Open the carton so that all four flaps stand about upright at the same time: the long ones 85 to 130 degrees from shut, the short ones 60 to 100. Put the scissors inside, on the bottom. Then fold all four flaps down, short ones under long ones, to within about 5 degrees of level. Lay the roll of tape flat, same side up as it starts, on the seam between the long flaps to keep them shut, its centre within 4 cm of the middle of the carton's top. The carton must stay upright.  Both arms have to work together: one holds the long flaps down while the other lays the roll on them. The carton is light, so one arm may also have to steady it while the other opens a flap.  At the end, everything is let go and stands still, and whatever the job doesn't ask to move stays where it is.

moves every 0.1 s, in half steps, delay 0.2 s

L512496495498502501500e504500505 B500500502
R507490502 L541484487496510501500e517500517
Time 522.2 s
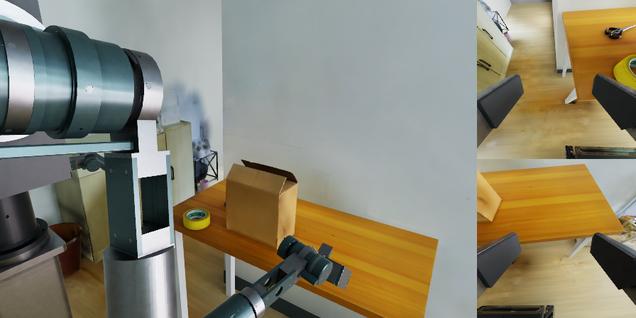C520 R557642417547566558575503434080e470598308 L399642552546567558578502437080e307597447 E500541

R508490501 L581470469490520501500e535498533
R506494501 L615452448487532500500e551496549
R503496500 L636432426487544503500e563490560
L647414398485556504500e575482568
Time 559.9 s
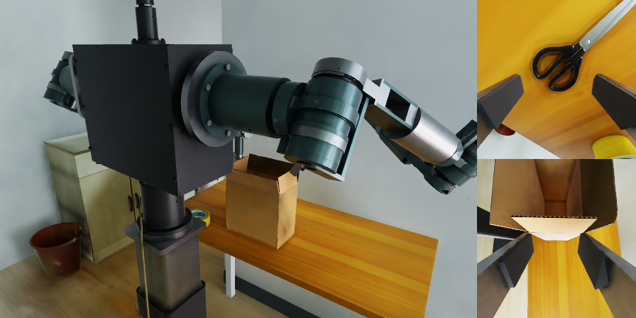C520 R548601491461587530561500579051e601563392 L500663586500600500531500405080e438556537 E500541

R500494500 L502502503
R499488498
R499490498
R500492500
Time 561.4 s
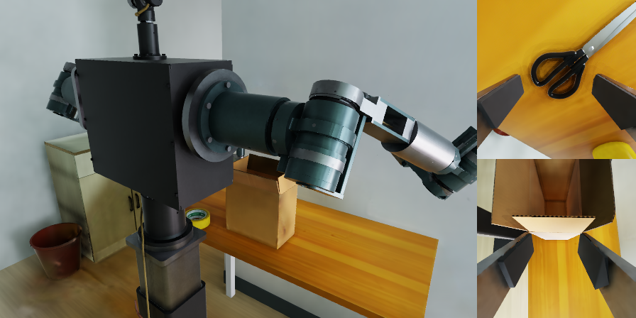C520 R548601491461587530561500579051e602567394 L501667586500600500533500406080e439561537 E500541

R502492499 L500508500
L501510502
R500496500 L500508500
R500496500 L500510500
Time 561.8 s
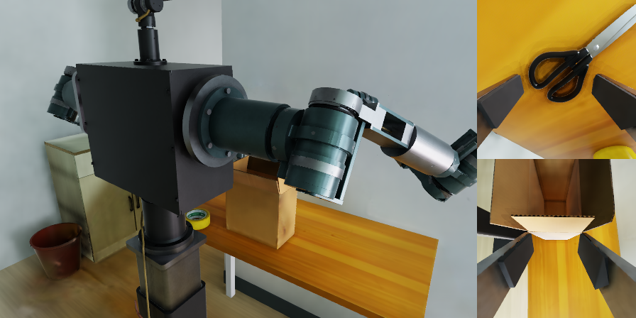C520 R548601491461587530561500579051e602568394 L501668586499600500533500406080e440563537 E500541

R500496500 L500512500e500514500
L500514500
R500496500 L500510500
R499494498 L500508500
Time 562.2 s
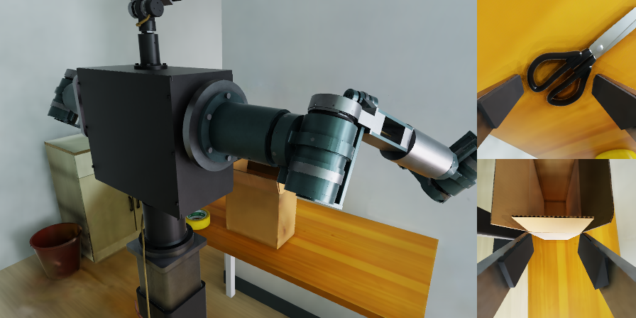C520 R548601491461587530561500579051e602569395 L501670586499600500533500406080e440565537 E500541

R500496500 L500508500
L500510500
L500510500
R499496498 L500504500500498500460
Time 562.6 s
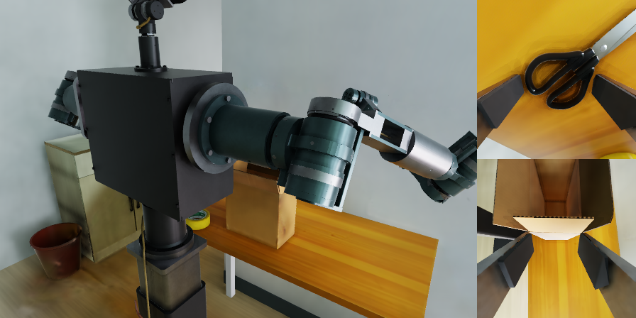C520 R548600491461587530561500579051e602570395 L501672586499600500533500406080e440566537 E500541

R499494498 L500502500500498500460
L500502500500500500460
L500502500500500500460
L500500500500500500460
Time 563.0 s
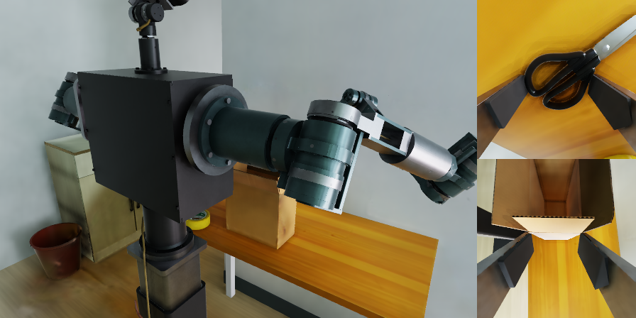C520 R548600491461587530561500579051e602570395 L501672587499600500534500406071e440567537 E500541

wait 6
L500486500
L500470500
L500456500
L500452500
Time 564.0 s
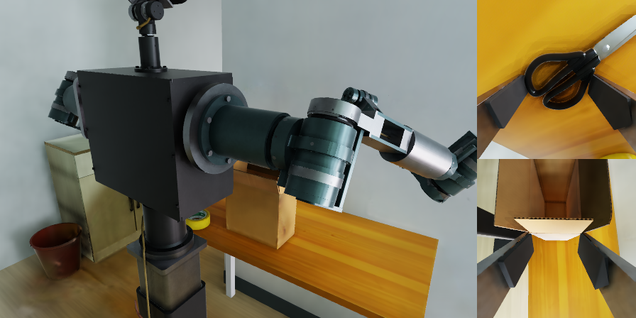C520 R548599491461587530561500579051e602569395 L501671586499600500534500406071e440565537 E500541

R500504500 L507436489498496501490
R502512499 L515420480
R499514498e501518502 L529414466502494499490e594366425
R499516498e501520502 L540414453502490499490e580384434
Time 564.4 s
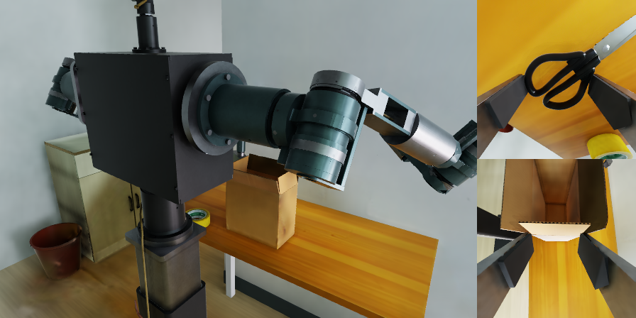C520 R547597491461587530561500579051e601563394 L502659585498600499535500406071e441554536 E500541

R500524503e502504493 L546404456498486504490e529432472
R500512497e503486490 L535442470497494500490e498468501
R503510500 L507488492503500495490
R501508502 L518464475500496500490
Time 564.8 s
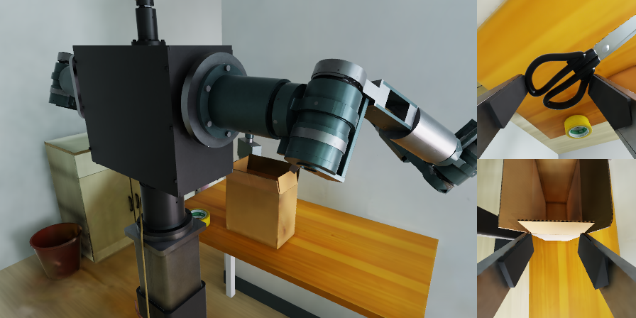C520 R547599491461587530561500579051e601562392 L510642576497600498541499409071e452536527 E500541

L517462476
R499504498 L505486491506500495490
R500510500e489464483 L515466478502494499490e490478497
R502510499e486458483 L511462476505496496490e489470499
